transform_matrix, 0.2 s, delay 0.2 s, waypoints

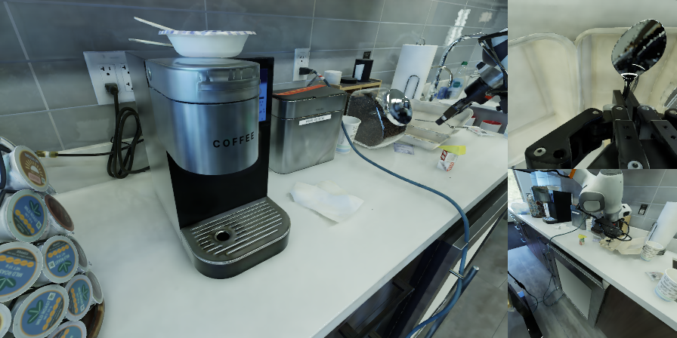R 698 -438 91, 52 4 -85, -7 100 0, 7. Camera 347 617 367, 73 -48 -49, -55 -84 1
matrix: -0.849 -0.073 0.524 0.698 -0.060 0.997 0.042 -0.438 -0.526 0.004 -0.851 0.091; gripper: 0.007

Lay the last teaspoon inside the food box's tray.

matrix: -0.845 -0.073 0.530 0.744 -0.062 0.997 0.040 -0.435 -0.531 0.001 -0.847 0.071; gripper: 0.000
